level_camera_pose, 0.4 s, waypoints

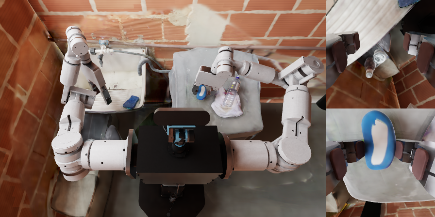R 238 1110 694, -7 99 13, 96 10 -27, 61. L -385 1045 630, 1 99 -12, 72 -9 -68, 102. Camera 1152, -1 88 47, 100 1 0
R560777423493599513596510473061 L404761408501599488572491432102

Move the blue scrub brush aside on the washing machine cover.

R560771424493599513596510473061
